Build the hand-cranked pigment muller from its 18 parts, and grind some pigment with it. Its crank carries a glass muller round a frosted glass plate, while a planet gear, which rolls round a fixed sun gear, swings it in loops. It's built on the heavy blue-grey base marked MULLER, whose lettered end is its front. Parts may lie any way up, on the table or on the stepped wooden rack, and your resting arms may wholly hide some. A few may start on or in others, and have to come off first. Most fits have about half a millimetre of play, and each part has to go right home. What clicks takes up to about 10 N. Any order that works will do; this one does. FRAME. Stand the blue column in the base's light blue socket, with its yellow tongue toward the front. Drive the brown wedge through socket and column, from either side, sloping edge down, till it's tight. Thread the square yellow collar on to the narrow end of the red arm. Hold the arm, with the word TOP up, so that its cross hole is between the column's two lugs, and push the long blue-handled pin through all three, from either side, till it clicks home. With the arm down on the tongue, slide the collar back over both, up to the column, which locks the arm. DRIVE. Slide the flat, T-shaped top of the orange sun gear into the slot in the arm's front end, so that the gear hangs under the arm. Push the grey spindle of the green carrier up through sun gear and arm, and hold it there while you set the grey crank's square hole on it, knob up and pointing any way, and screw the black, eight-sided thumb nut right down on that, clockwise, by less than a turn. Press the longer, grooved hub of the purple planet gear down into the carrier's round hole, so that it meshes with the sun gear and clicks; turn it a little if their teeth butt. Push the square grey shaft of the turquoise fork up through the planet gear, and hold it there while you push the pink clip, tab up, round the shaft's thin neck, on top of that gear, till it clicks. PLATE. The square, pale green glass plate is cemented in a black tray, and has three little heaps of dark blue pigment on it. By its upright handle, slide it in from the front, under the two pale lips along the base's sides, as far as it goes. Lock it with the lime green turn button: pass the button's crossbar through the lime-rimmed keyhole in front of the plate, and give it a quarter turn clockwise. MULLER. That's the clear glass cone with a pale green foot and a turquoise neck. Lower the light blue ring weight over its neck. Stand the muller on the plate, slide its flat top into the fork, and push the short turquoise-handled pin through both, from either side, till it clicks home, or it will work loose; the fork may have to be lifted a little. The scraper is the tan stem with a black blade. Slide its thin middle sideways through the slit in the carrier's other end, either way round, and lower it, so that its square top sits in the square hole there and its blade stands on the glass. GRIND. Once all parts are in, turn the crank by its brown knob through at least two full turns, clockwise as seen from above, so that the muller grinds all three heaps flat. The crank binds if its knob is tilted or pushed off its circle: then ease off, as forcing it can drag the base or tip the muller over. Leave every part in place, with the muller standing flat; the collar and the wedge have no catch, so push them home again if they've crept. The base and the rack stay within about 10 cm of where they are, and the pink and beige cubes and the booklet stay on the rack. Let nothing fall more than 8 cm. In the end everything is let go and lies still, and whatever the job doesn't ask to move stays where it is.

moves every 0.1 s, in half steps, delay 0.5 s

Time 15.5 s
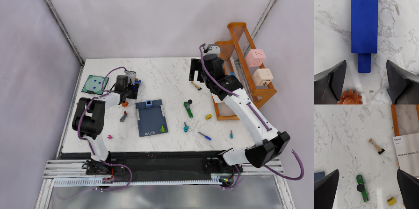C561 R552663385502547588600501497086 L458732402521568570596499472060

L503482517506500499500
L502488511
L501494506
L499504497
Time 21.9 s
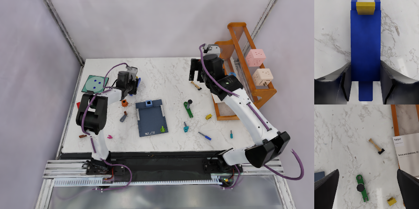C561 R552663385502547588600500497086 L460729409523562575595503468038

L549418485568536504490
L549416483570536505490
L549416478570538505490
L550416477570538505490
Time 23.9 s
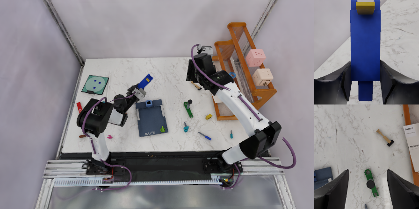C561 R543672388501558581599509493056 L475710398559496581569554452038

R421524501476508535500
R428514501478508531500
R420516503477508533500
R417518501477508533500
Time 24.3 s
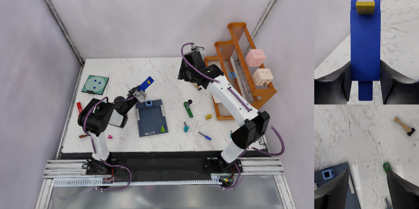C561 R533677391496567574597520487056 L476711397560496580568554451038

R424514501478506531500
R420520500477506530500
R418522499476506532500
R422518500478506531500
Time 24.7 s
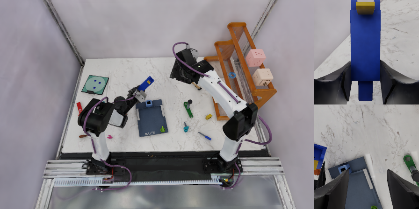C561 R523683392490574566593530480056 L476710397560496580568554451038

R416522498476506532500
R413524498476506532500
R418516499479506530500
R420518496478506528500
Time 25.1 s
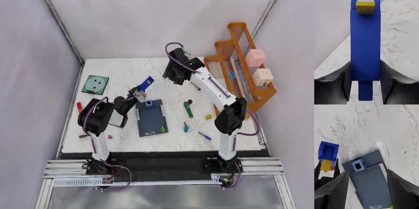C561 R513689394483580558588539472056 L476710397560496580568554451038

R426514495478506528500
R433504498482504526500
R442504496484504523500
R450502492485502519500
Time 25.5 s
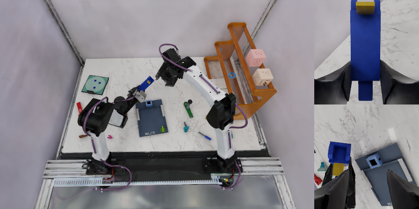C561 R502696396474583549581546464056 L476710397560496580568554451038

R451500490487502518500 L500496500
R452502489487498515500 L503492499
R457504485488498514500 L503490499
R466496489493498510500 L503488499
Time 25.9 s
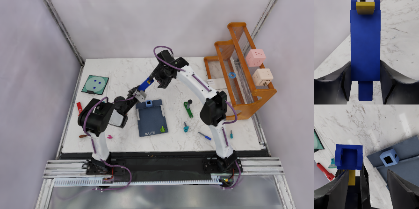C561 R494701397468584543575550457056 L476711397560497580568554451038

R474496489494500508500 L504488498
R475494495494500508500 L504490498
R473496496494500508500 L503492499
R472498498494500508500 L503494499
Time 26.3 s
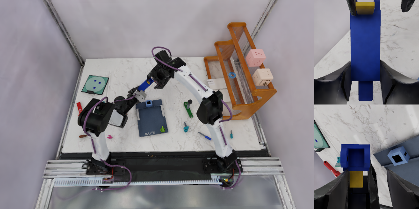C561 R489703398463584539571553453056 L476712397560498580568554451038

R480500498495502507500 L503494499
R486494495497500505500
R487490494
R490488493
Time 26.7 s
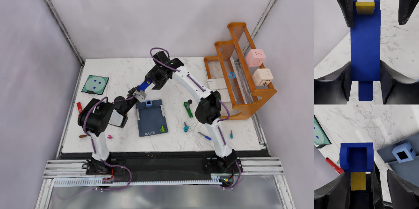C561 R486703397460584536569554452056 L476711397560497580569554451038

R490488493
R490488493
R492488494
R492490494
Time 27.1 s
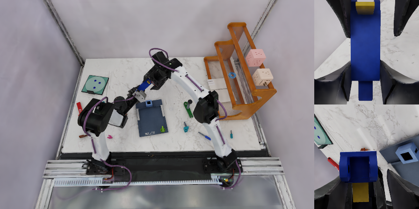C561 R485705397460584535568553450056 L476710397561495579568555451038

R496496495
hold
hold
hold
hold
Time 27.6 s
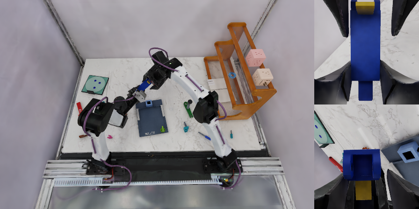C561 R484703397459584535568554450056 L476710397561495579568555451038

R495510504
R490516508503500499500
R485522511
R482520512
R481514514506500502500
R481506516508500503500
R486498517509502504500
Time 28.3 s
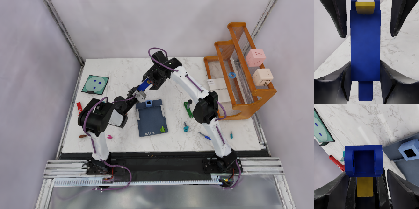C561 R484704397459584534568554450056 L476710397561495579568554451038

R486498517509502504500
R487500518508502503500
R489504516506502502500
R490506515
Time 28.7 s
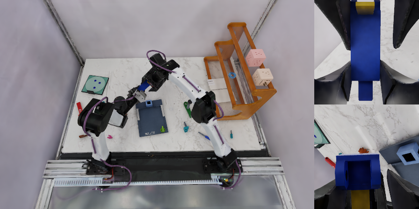C561 R482709397459585533569552450056 L476711396561496579568554451038

R494500513506502502500
R495492511506502502500
R496486509508502503500
R496488509508502503500
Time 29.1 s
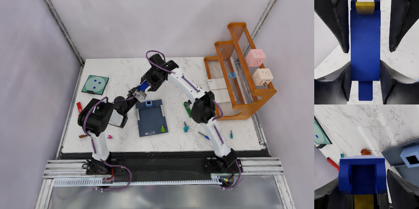C561 R480709398458584534568554450056 L476711397561496580568554451038

R496488509506500502500
R498490506
R502492504
R502492504
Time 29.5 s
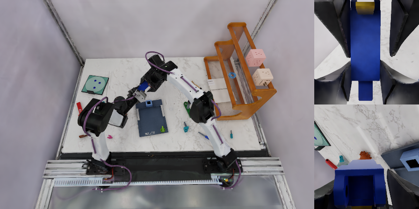C561 R480711398459585533568553450056 L476711397561496580568554451038

R501492503
R501492503
R499492502
R499492502
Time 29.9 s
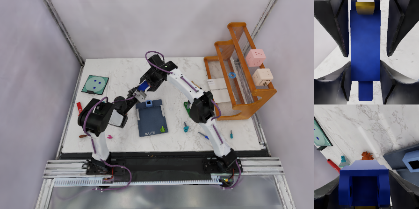C561 R480711399458584534568554450056 L476711397561496580568554451038

hold
R501504498
R503512495
R503514495
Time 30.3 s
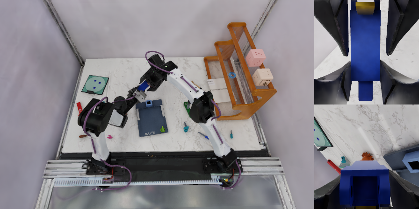C561 R479710399458583536567555451056 L476711397561496580568554451038

R503514495
R502512497
R501512498
R501510498
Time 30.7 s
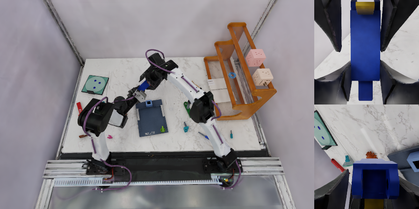C561 R479708400457582537567557452056 L476711397561496580568554451038

R501508498
R501504498
hold
hold
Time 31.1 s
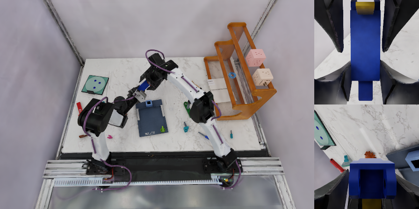C561 R479708400457583536567556451056 L476711397561496580568554451038

R501502498500500500460
R501502498500500500460
R500500500502500501460
R500496500502500501463
R500492500502500501463 L500494500
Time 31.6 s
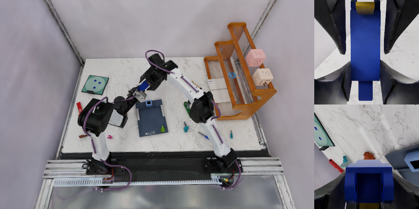C561 R479709400458583536567555451056 L476711397561496580568554451038

R500490500503500499463 L501492498
R501490498 L501492498
R501490498 L501492498
R501490498 L501492498
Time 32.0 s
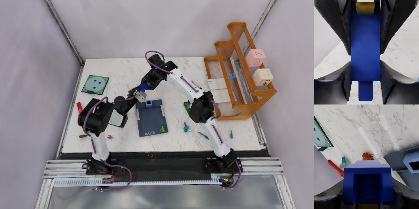C561 R479711399458584535568555451038 L476712397560498580568554450038

R500492500 L501492498
R500494500 L500494500
R500494500 L500496500
R500496500
hold
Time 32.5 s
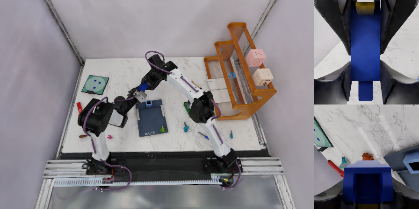C561 R480711399458584536568555451038 L476712397560497580568554450038

L500498500498500499514
L500498500498500499514
L500498500498500499513
L500514500495500504500
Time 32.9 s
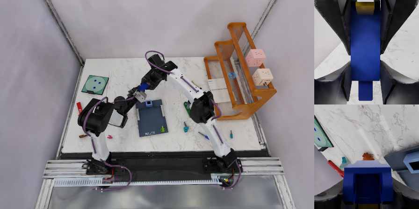C561 R480710399458583536568555451038 L476711397560496580568555451038

L497524501494500505500
L497524501494500505500
L497522501494500505500
L497522501494498505500
L497522501494498505500
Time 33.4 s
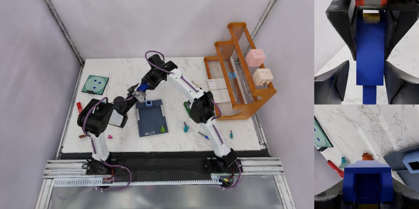C561 R480710399459584536568555452038 L477708396561492579569554452051

L497522501494498505500
L497522501492500504500
L497520501493500503500
R497496501 L497516501493500503500
R496494502 L497510501
R497496505 L497508501
R497494505
R497496505
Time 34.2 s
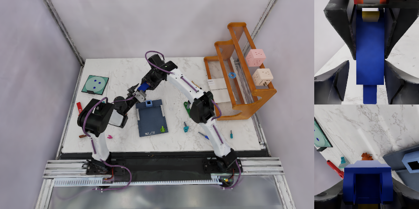C561 R480710399459584536569554451038 L477709396561494579568554451051

R497496505
R498496503
R497496505
R498496503
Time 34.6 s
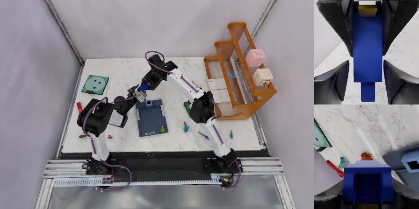C561 R480710399459584536569554451038 L477711396561497579568554450051

R498496503
R498496503
R498496503
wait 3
R500504500
R500504500
R501504498 L504486491
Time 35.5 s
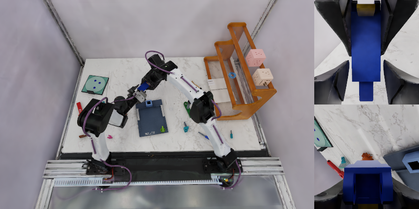C561 R480710399459583536568555452038 L477711396561497579568554450051

R501506498 L505474479
R501506498 L505464472
R501506498 L505460465
R501506498 L506484467
R502508497 L503506478493498503500
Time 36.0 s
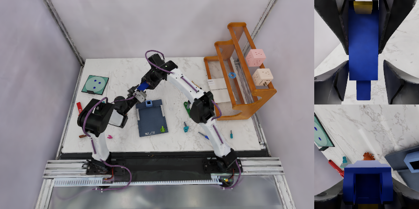C561 R480709400458583537568556452038 L477711396561497579568554450051

R502508497 L499522487493498503500
R502508497 L499528487491498503500
R502508497 L500526486493500503500
R502508497 L500526486493500503500
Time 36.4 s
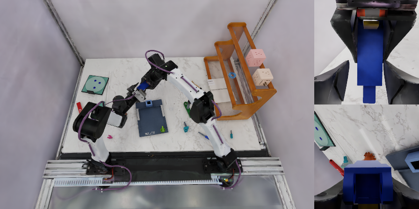C561 R479709400458583537567556452038 L478702394561492579568555452051

R502508497 L501520488493500503500
R501506498 L502510494
L501504498
hold
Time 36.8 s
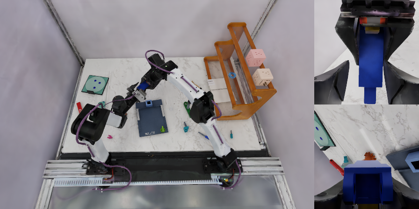C561 R479709400458583537567556452038 L477702393560493579569555452051

hold
hold
hold
hold
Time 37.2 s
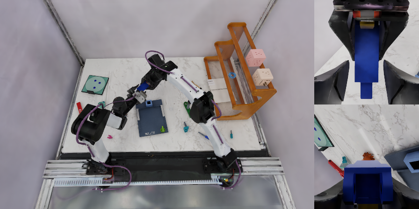C561 R479710399458583536568555451038 L477705392561496579568554451051

hold
L496496499497498498535
L492496497492496494535
L486494495482492487525
L482494495474488482500
L476498493464486478500
L471506492458484476500
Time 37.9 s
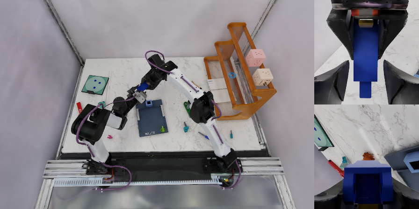C561 R479710399458583536568555451038 L477705392560497580568554450061

L469514493452482474500
L467518494448480473500
L468518497446478472500
L466512503446476470500
